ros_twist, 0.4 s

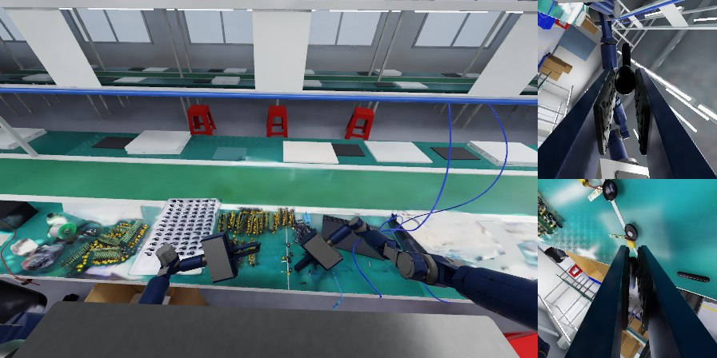R 449 -120 41, -30 68 -66, -40 -72 -56, 5. L 429 51 240, 14 -95 26, 62 29 73, 14. Base. Camera 111 0 835, 75 2 -66, 3 -100 1

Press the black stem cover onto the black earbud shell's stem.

right_twist: {linear: {x: 0.004, y: 0.013, z: 0.017}, angular: {x: 0.33, y: 0.20, z: -0.16}}
right_gripper: {position: 0.001}
left_twist: {linear: {x: 0.001, y: -0.002, z: -0.016}, angular: {x: -0.01, y: -0.01, z: 0.00}}
left_gripper: {position: 0.009}
cmd_vel: {linear: {x: 0.000, y: 0.000}, angular: {z: 0.000}}
